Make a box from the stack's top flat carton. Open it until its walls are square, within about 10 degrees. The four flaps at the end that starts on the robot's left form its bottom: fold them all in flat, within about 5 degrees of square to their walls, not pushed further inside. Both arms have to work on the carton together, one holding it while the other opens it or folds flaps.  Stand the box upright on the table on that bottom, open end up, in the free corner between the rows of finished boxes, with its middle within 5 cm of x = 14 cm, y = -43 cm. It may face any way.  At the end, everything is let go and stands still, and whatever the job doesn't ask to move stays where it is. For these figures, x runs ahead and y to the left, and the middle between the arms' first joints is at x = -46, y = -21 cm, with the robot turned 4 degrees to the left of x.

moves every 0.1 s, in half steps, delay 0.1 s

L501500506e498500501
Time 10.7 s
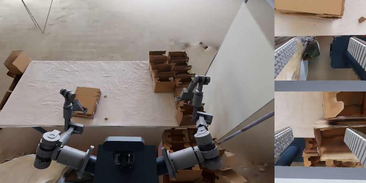C556 R595772405499600501600501497082e607748363 L384784390502600500600498498083e377763353

R497500504 L507504519502502499500e496498502
R497500504 L512508541506504499500e493496504
L515514560508506498500e488492506
L518518576510506497500e484490508
L519520589513506498500e481486512
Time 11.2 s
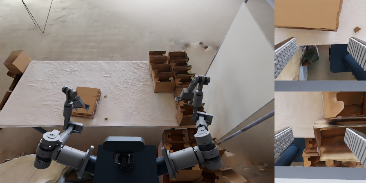C556 R595772405499600501600501497082e607748363 L387787403506600506600495495082e375761354

L517522599515506499500e480484513
L513526605515506499500e475482513
L506530609517504498500e475480513
L498532611518504500500e475480513
L490532608516504501500e475478513
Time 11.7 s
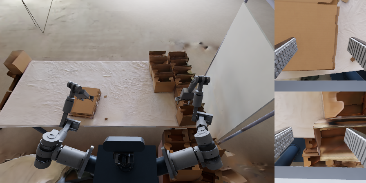C556 R595772405499600501600501497082e607748363 L390794433509597522599493490082e369756358

L481530604519502502500e475478513
L474530599519500502500e476480510
L467528589515500503500e479480511
L461522578516500505500e482482509
L464518566515500503500e483486506
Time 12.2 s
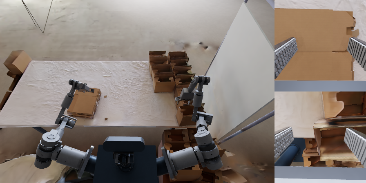C556 R595772405499600501600501497082e607748363 L384800460508592539599496488082e363750361

L467516550511500504500e487488505
L472512537507498505500e491490505
L483506520e495494503
L496504505e497500499
L502504499
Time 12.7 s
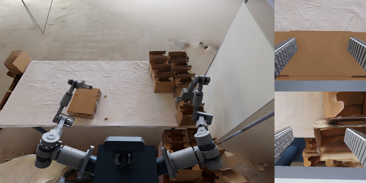C556 R595772405499600501600501497082e607748363 L377802469506589545599499489082e360748362

L503504496
L503504496
L503504496
L503504496
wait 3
L499500503502500499460
L500502504502500499460
L499504503500500500460
L499502503500500500476
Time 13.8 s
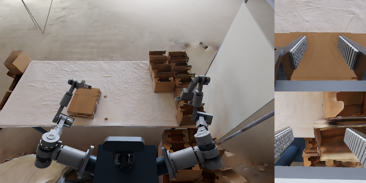C556 R595772405499600501600501497082e607748363 L378802470506589545599499489044e360748362

L500502504
L500502504
L500500504
L500500504
L500502504
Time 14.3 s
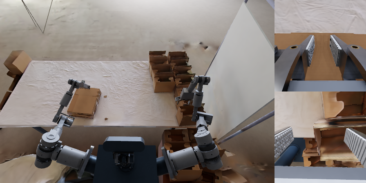C556 R595772405499600501600501497082e607748363 L377802470505589545599499489028e361747363

L500502504
L502502504
L502502504
L502502504
L502502504
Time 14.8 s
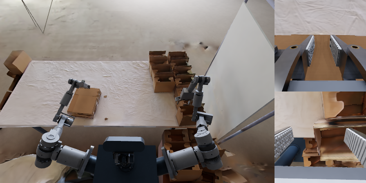C556 R595772405499600501600501497082e607748363 L377803472505589546599499490028e361747364

L500504504
L500504504
hold
L502502504
L502504504
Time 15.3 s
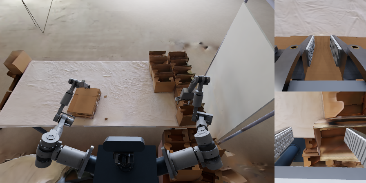C556 R595772405499600501600501497082e607748363 L377804473505589546599499490028e362746364

hold
L500502500
L500504500
L500504500
L500504500
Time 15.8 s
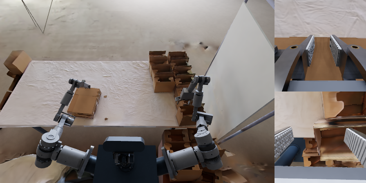C556 R595772405499600501600501497082e607748363 L377804473506589546599499489028e362746364

L500504500
L500506500
L500506500
L500504500
L500504500
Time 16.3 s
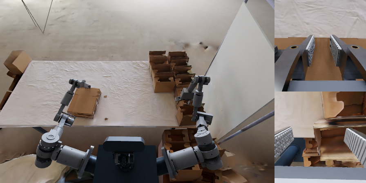C556 R595772405499600501600501497082e607748363 L377805473506589546599499489028e362747364

L502506499
L500500500
L500500500
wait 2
L501496502
L501490506
L502494517
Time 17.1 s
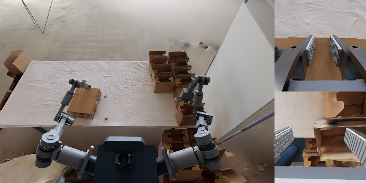C556 R595772405499600501600501497082e607748363 L377805474506589546599499489028e363746365

L503500523
L505500527
L505500527
L505506513
L501510502
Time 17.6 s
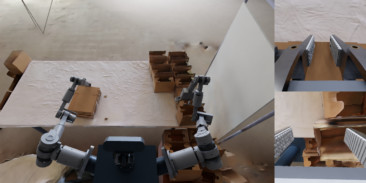C556 R595772405499600501600501497082e607748363 L378805479505589546599499489028e366743369

L499508494
L499502489
L497502481
L496502475
L495504473
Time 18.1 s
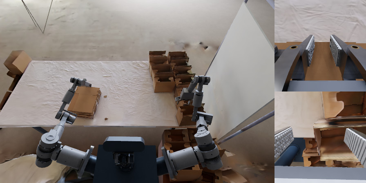C556 R595772405499600501600501497082e607748363 L378805477506588547599500488028e364745366

L495504473
L494502471
L494502471
L494504471
L497502472
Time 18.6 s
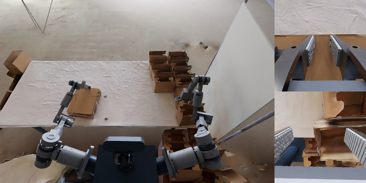C556 R595772405499600501600501497082e607748363 L377805470506588547599500488028e360749361

L497504472
L495504473
L495496482
L498488492
L494474471507508510500
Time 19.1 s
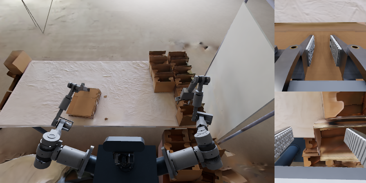C556 R595772405499600501600501497082e607748363 L377805464506589546599499489028e356753355

L492462448515514521500
L491464437519516524500
L491466435519516524500
L489466434517516525500
L491466435517516525500
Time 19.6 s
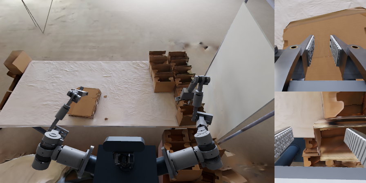C556 R595772405499600501600501497082e607748363 L375794449495580560595523477028e348758341

L490464436519516524500
L491466435518516522500
L491466435516516523500
L491466435517516525500
L491466435519516524500
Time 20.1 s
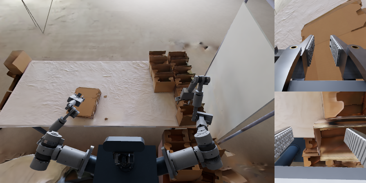C556 R595772405499600501600501497082e607748363 L373785435489568573584545471028e339760325

L491466433516516523500
L493484461509508513500
L498500487
hold
hold
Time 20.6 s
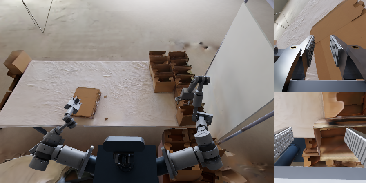C556 R595772405499600501600501497082e607748363 L371779425487559580575559469028e333760312

hold
L501504511496498497500
L502510521495496494500
L505510527494496492500
L505510527494494492500
L505508527495494491500
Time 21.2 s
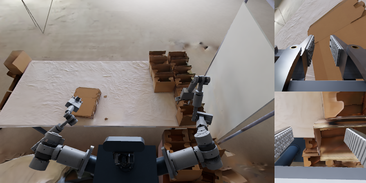C556 R595772405499600501600501497082e607748363 L371782429487563577578554469028e335760318

L504510525495496491500
L502510526494494492500
L502510526494494492500e522506529
L505508527495496491500
L505510527494494492500
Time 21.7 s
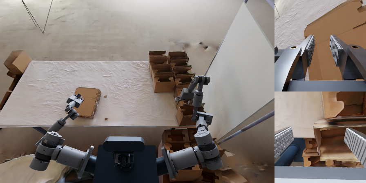C556 R595772405499600501600501497082e607748363 L372785435488568573583546470028e339761325

L505510527494494492500
L506508524496496493500
L503510523495494494500
L504510525494494492500
L506508529494496492500
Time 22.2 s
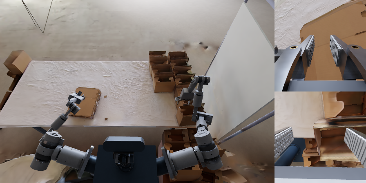C556 R595772405499600501600501497082e607748363 L373788441489572568588539472028e343760332

L503510528494494492500
L503510528495494491500
L504510525495496491500
L503510523494496492500
L504510525494494492500
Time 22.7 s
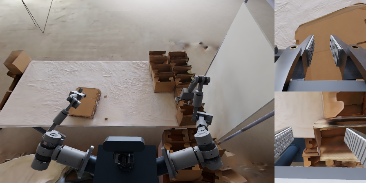C556 R595772405499600501600501497082e607748363 L373792449492577563592530474028e347759339

L505510527494494492500
L505510527494494492500
L505508527494494492500
L504508525494496492500
L504508525496496493500
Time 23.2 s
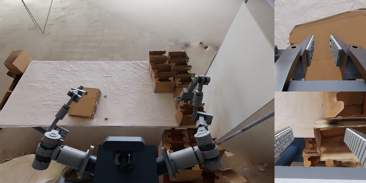C556 R595772405499600501600501497082e607748363 L374794455495581558595522478028e351757346

L504510525496494493500
L504512525494494492500
L505510527494496492500
L505510527494496492500
L504510525494494492500
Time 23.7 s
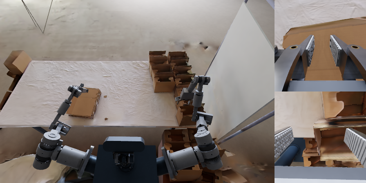C556 R595772405499600501600501497082e607748363 L375798461498584554597514481028e354754352

L504508525494494492500
L504508525494494492500
L505510527494494492500
L506510526494496492500
L506510526495496491500
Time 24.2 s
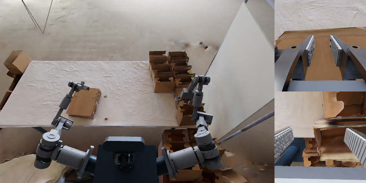C556 R595772405499600501600501497082e607748363 L376801468502588548599505486028e359750360

L504508525495494491500
L504512521495496496500
L503516519
L503518514
L503516505
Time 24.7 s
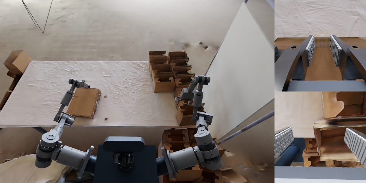C556 R595772405499600501600501497082e607748363 L376805473505589546599500489028e362747364

L502514499
L500510496
L498502492
L498500483
L497502477
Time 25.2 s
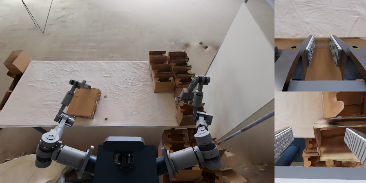C556 R595772405499600501600501497082e607748363 L377806472505589546599500488028e362748363

L496504475
L496504475
L495502473
L495502473
L496494484
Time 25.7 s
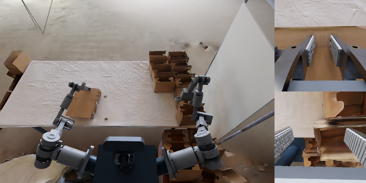C556 R595772405499600501600501497082e607748363 L377806466505589546599500488028e359752358

L498486492
L494472471507506510500
L492462448516514519500
L490468436518516522500
L489468434519516524500
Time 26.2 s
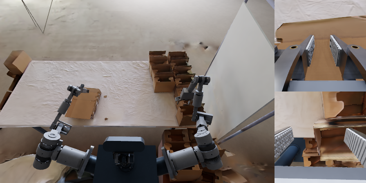C556 R595772405499600501600501497082e607748363 L376798457500584554597513481028e353756348

L491466435517516525500
L491466435516514523500
L491464435518516522500
L491466433517516525500
L491468433517516525500
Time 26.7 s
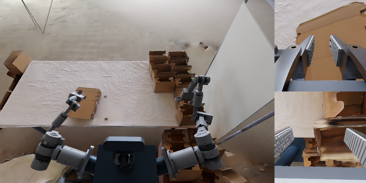C556 R595772405499600501600501497082e607748363 L373788440490572569588538472028e343761330

L491466435519516524500
L490466436517516525500
L491466435516516523500
L495484460509508513500
L497504486
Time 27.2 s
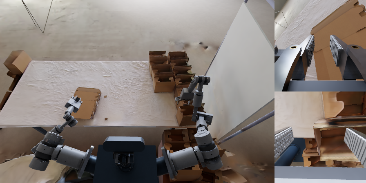C556 R595772405499600501600501497082e607748363 L371779426487559580576558470028e335760314

hold
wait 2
L501504488505504504500
L503508479508508512500
L501518470507510514500
L501516475508508512500
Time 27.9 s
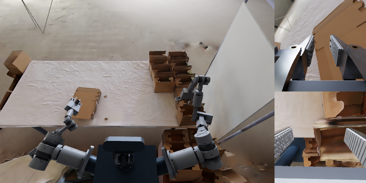C556 R595772405499600501600501497082e607748363 L371779423486554583570564470028e333760306

L498518474508508512500
L500516473509508513500
L499518471509508513500
L503516474508508512500
L500518473506506512500
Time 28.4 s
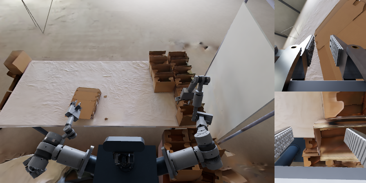C556 R595772405499600501600501497082e607748363 L371782417488544589559575471028e331759292

L500516473508508512500
L500516473509508513500
L498516474506506512500e509496448
L501516475508508512500e509494448
L500516473509508513500
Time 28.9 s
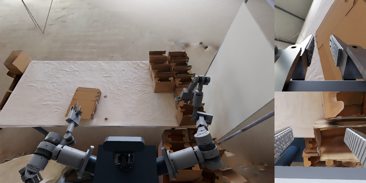C556 R595772405499600501600501497082e607748363 L373786411491534594547584474028e331756279

L499518471509508513500
L501514475508508512500
L499516476506508512500
L499514476509508513500
L500516473509508513500
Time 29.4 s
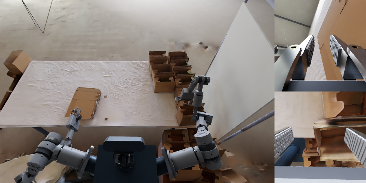C556 R595772405499600501600501497082e607748363 L373789405494525597536591478028e332753270

L499514476508506512500
L500514478509508513500
L501514475509508513500
L500514473509508513500
L502512477508508512500
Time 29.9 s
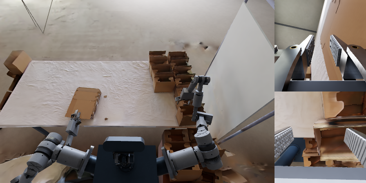C556 R595772405499600501600501497082e607748363 L373791399498516599524596485028e330750267

L503514479509508513500
L503514476509510513500
L503514474509510513500
L503510479509508513500
L503514479509508513500
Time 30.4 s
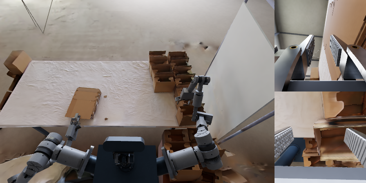C556 R595772405499600501600501497082e607748363 L374795392505507600510599493028e327747268

L502516477512510514500
L502518477512510514500
L503512485507506510500
L504516489
L501522488
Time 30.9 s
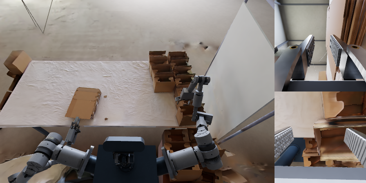C556 R595772405499600501600501497082e607748363 L373798387511500599500600500028e327748270

L499526489
L501526493
L500528496
L500526496
L503518510500502500496
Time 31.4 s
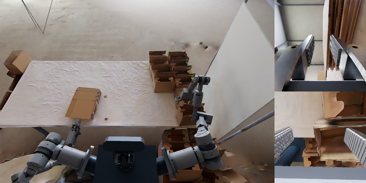C556 R595772405499600501600501497082e607748363 L373805385511500599500600500028e328750271

L503512523
L504508525
L504506525500500500495
L505502527
L504500529
